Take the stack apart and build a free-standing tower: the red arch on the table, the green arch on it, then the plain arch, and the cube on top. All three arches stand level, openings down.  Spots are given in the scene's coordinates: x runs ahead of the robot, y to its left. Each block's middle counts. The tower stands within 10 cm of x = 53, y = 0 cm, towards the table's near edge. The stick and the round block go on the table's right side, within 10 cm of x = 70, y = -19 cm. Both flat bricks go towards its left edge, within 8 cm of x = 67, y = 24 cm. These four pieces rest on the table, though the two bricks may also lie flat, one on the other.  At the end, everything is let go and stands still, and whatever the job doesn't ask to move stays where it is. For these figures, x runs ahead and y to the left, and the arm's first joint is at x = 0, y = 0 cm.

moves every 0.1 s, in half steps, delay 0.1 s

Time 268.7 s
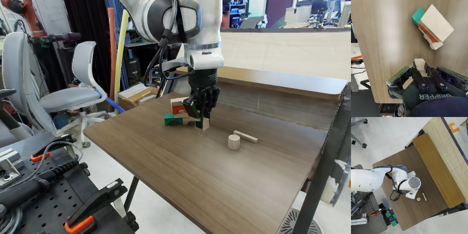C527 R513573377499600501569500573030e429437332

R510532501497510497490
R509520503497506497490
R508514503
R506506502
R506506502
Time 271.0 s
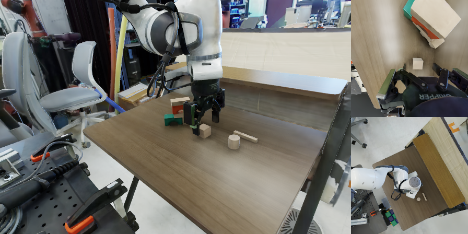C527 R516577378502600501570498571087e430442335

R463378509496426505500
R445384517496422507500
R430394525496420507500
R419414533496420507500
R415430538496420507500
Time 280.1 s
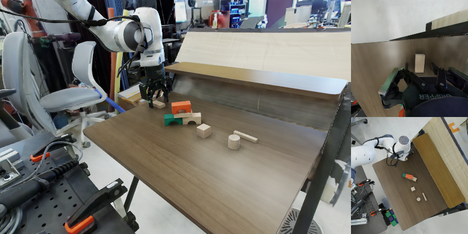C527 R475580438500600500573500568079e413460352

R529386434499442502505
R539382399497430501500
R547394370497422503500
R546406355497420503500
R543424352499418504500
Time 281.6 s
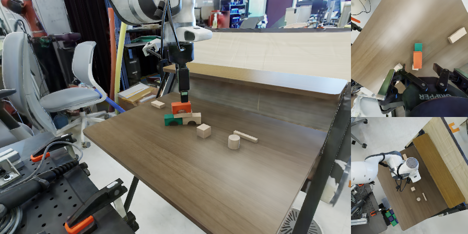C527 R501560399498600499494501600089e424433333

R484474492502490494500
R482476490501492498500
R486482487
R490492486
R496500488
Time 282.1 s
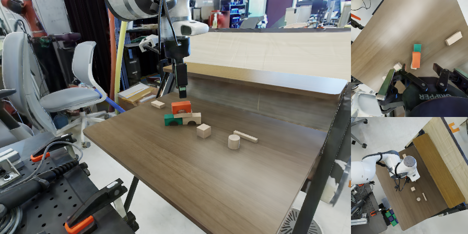C527 R499557399500600500490500599089e423430332

R498508493
R500510500
R502508505
R504504506
R506504506
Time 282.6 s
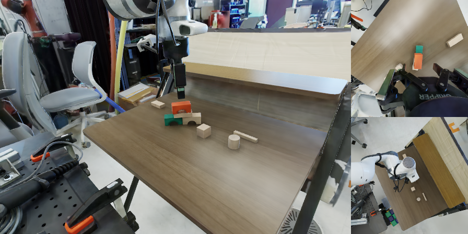C527 R498557397499600500489500599089e423429330

R507504504
R507504504
R507504504
R507504504
R505504504
R505504504
R504502501
hold
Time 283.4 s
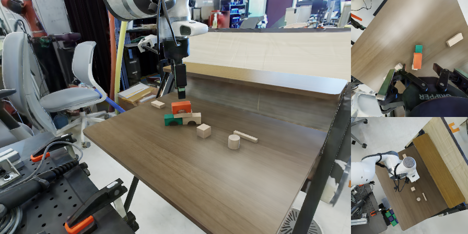C527 R498557398500600500489500599089e423429331

hold
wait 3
R496498499
R496498499
R496514499500502500500
R497530497
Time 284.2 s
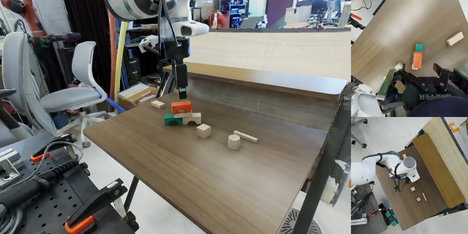C527 R499557398500600500490500599089e423430331

R497542497
R498550499
R501544503
R502536507
R503526510
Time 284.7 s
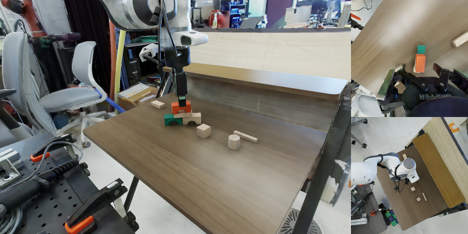C527 R498564396500600498490502599089e424432333

R502518511
R502510511
R501506511
R501504511506502500460
R501504511506502500460
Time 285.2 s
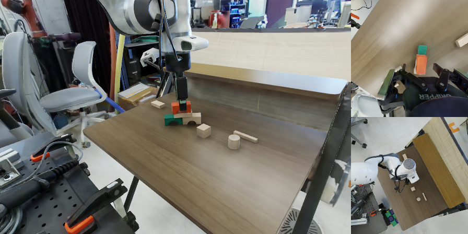C527 R499566396500600498490502599087e425434334

R499504508504502501460
R498504506504502501460
R499504504502502501460
R499502502502500501460
R500500500500500500460
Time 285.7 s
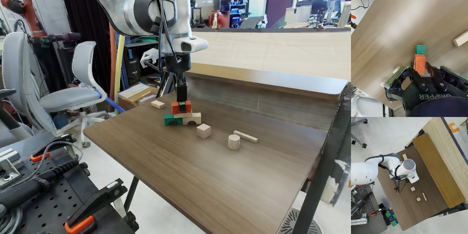C527 R499567397500600500491500600040e425434334

R500498500500500500465
R498482499500500500471
R499464497500502500471
R484448478500522500471
R469436454499544502490
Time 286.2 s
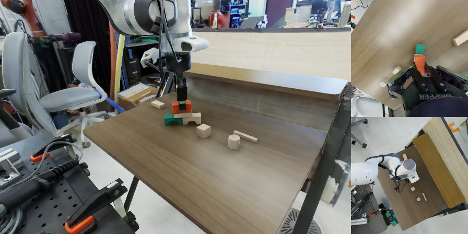C527 R499566398500600500492500600029e425434333

R447448420499560502490
R426466396497570503490
R413490383497574501490
R408510381497576501490
R411526385498576499490
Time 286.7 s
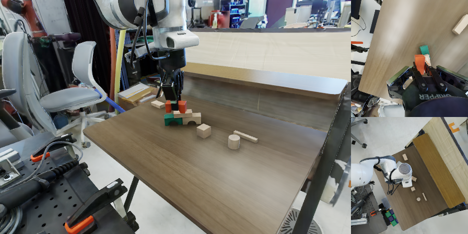C527 R494563387500600501530499595029e420426330

R414534388498576499490
R427540405498568499490
R438542422498562499490
R456536449500542500490
R472532469500524500490
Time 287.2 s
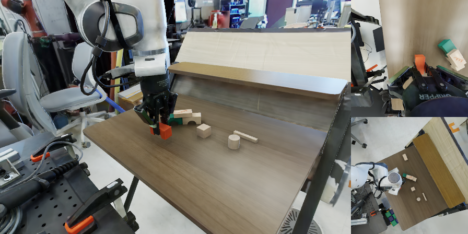C527 R482573371499600500568500573029e417423329

R484528484499512497490
R488526492499506497490
R489522494
R491518495
R493510496
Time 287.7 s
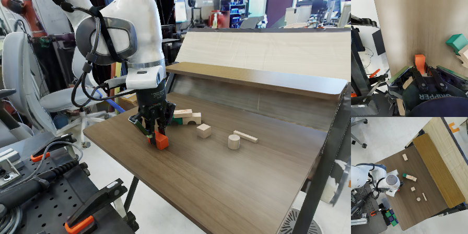C527 R480578369500600500573500568029e417425331

R493506496
R493506496
R493506496
R493506496
R493506496
R493506496
R493506496
R493504496499500502540
R493504496499500502540
R493502496499500502540
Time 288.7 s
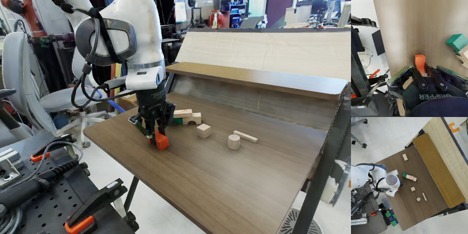C527 R480578369500600500574500568034e417425331

R495496496500500500540
R501472498500498500540
R502450501500496500532
R514426520500474500522
R526406536500450500512
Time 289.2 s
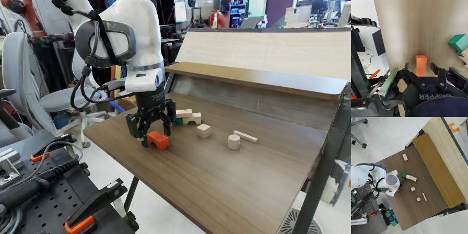C527 R480578369500600500573500568081e417425331

R539410560499432502500
R551420574499422504500
R562442583497418503500
R569462587495416502500
R574480587495416502500
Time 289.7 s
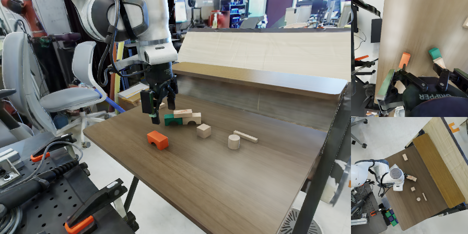C527 R487566382501600503540497591089e417423329

R576494585493418502500
R569502570493438502500
R561502557491458501500
R544500532491474501500
R529496514491484501500
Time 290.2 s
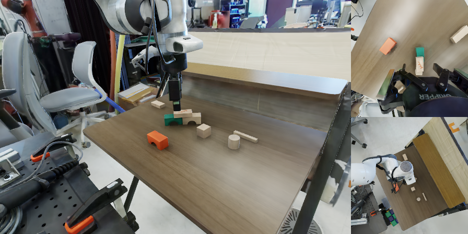C527 R497565397500600503504497600089e424431332

R518492502493488502500
R515488494493492502500
R511486491493492502500
R511484491494492500500
R509486492496494501500
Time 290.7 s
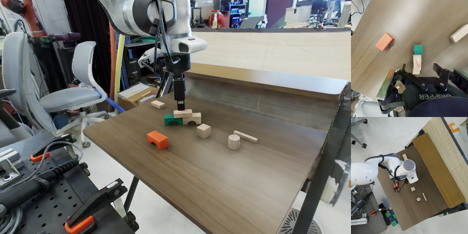C527 R499566398500600502500498600089e425434333

R504490495
R499494496
R497498497
R496498499
hold
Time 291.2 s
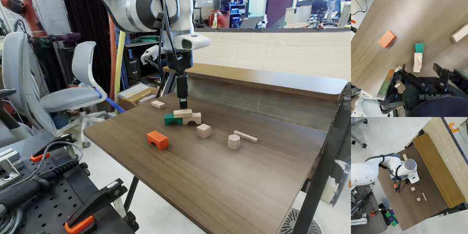C527 R500565398500600500498500600089e426434333

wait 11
R496516499
R496532501500498500500
R497540501
R502544505
R510542508
R513538511
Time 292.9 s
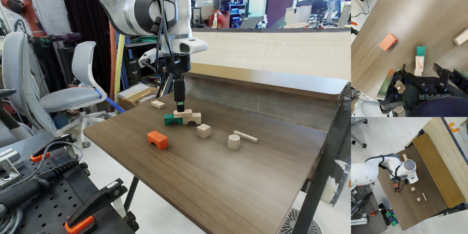C527 R498568396498600499498501600089e426435333

R515532512
R516526514
R516520514504500495460
R516518514504500495460
R516518514504500495460
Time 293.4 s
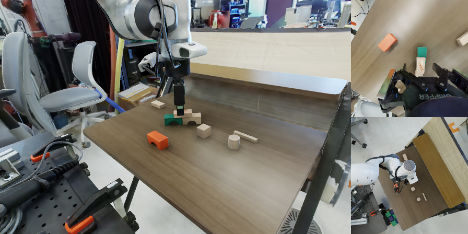C527 R497570396498600499498501600081e426436334

R516518514503500497460
R513518511503500497460
R511514510501500498460
R509508510501500498460
R506502508500500500465
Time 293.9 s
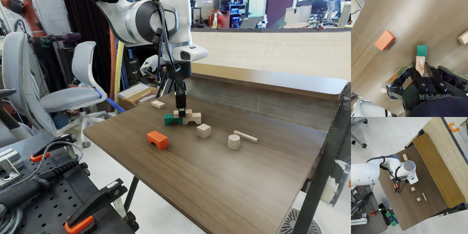C527 R499572397500600500497500600032e427437334

R502500505500500500473
R500500500500500500473
R497480497499502502473
R497462497
R473444512499520502490
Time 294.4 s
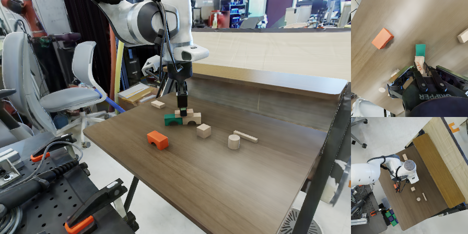C527 R500572398501600500497500600027e427438335

R447426524499536502490
R403432547499554504490
R368444563497566503490
R343472569496574505490
R335496568494580504490
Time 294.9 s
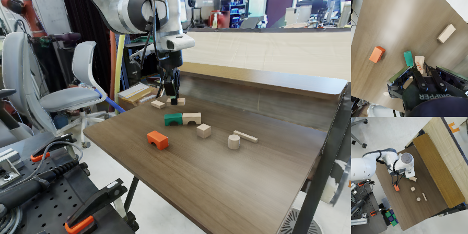C527 R491565409501600502522497597027e421435337

R347518557494580504490
R366532551495578502490
R400546538496568501490
R427554528498560499490
R463556515499542497490
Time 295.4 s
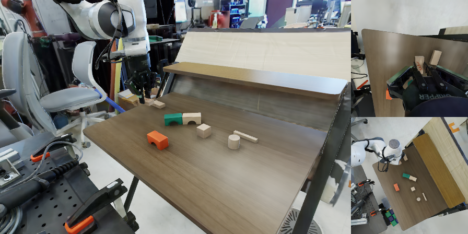C527 R463570423499600500562500578027e407436345

R487552508499528497490
R501540503499518497490
R508530503501512498490
R505518504501508498490
R503512503501506498490
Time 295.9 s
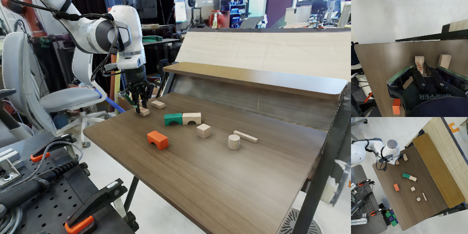C527 R459579424499600499572501569027e405442349

R503506503
R502506501
R503506499
R501506498
R501506498
R501506498
R501506498
R501506498
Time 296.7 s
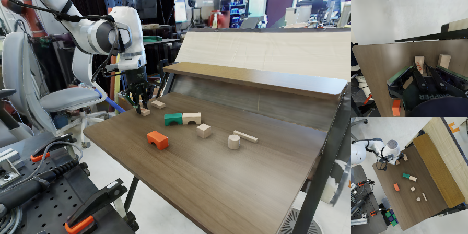C527 R460580425500600500573500568027e405443349

R501506498
R501506498
R501506498
R501504498500500500540
R499502497500500500540
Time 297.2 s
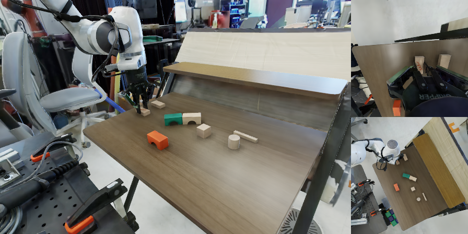C527 R460580425500600500574500568027e405443349

R499500497500500500540
R500496500500500500540
R499468502500496500540
R501444503500492500533
R522426484500470500524
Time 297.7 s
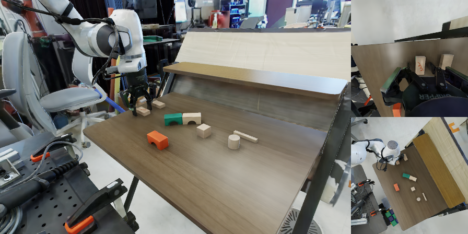C527 R460581425500600500574500567069e406444350

R539412461499448502514
R564422431497428501505
R579436405497418503500
R585456389496414505500
R583468389496412507500
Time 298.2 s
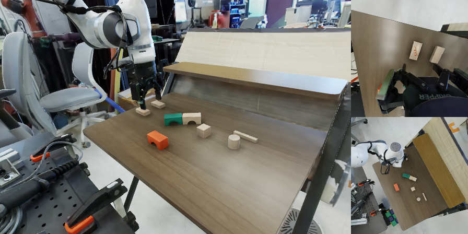C527 R473574419503600501548498588089e410440346

R576470397496412505500
R570468408499414504500
R550462428499434504500
R534456444499454502500
R510456465499470502500
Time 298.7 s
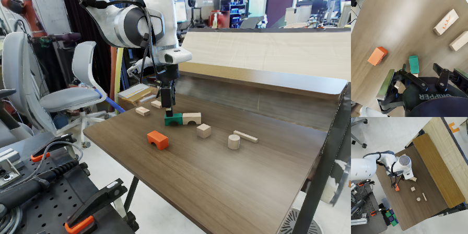C527 R491574403501600500505500600089e422437338

R490460480499480502500
R479464488499486502500
R479468488499488502500
R482468485499490502500
R484468484497492501500
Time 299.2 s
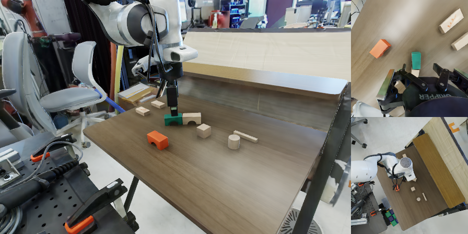C527 R493572401500600501498499600089e424436336

R488470485499494502500
R491474489
R494482494
R498492495
hold
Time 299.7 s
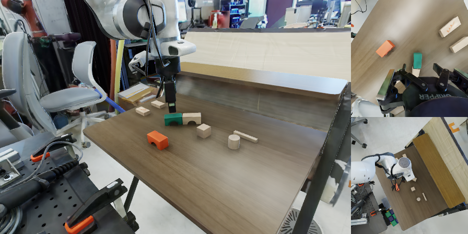C527 R491568399500600501495499600089e423432333

R499506502
R501508503
R503506503
R505506504
R505506504
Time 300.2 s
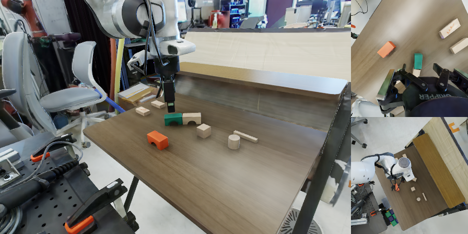C527 R490568399499600500494500600089e423432333

R505506504
R505506504
R504504506
R506504506
R506502506
R505502504
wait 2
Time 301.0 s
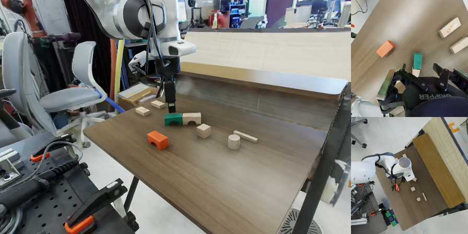C527 R491568399500600500494500600089e423433333

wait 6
R498514499
R498530499
R500542500
R501550503
R504544506
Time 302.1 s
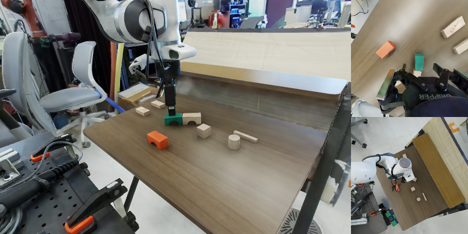C527 R490572398499600499494501600089e424434334

R507538511
R508526513505500498500
R508520513506500496500
R508512513506500496500
R506508513506500496500
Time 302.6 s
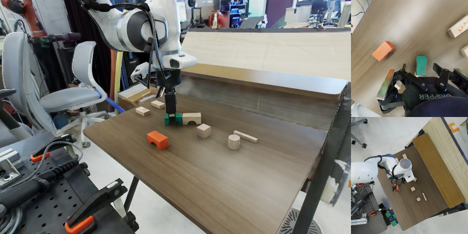C527 R490577398498600497494503600089e425438336

R506506513505500498460
R506506513505500498460
R504504512505500498460
R505504510505500498460
R503504510505500498460
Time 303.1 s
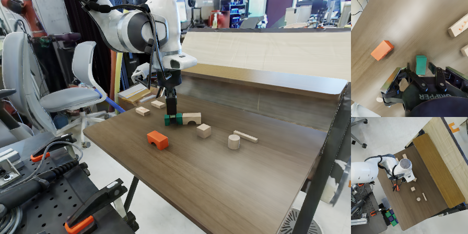C527 R491577398499600498494502600060e425438336

R502504507504500499460
R499504504504500499460
R499502502502500501465
R492482499502500501470
R486464497502500501471
